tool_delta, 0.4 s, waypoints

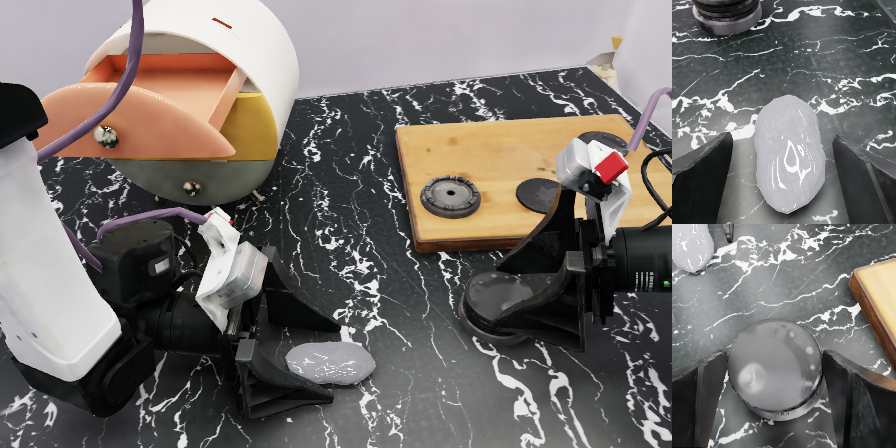R 149 383 308, -92 27 28, 30 3 96, 69. L -38 416 260, 99 10 -7, -7 -1 -100, 74. Camera 433, -4 68 73, 100 6 0

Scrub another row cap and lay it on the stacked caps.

R502500499500500499486 L502506498499501500499
